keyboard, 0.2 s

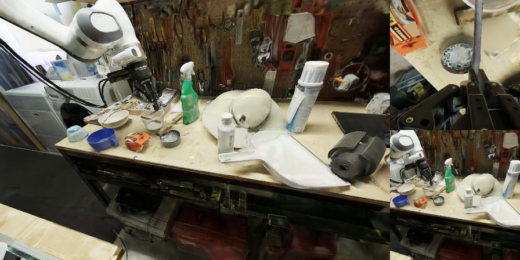R -168 238 523, 28 94 -21, 69 -5 72, 8. Camera 378, -4 56 83, 100 8 0

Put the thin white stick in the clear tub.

> a13 f6 w23 k4 q2 l3 x8
